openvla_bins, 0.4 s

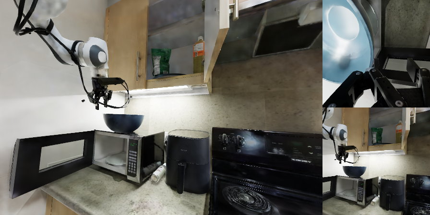R -347 -4 664, -11 94 33, -46 25 -85, 50. Camera 399, 3 -100 8

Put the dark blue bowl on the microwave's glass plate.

134 129 140 129 126 127 145
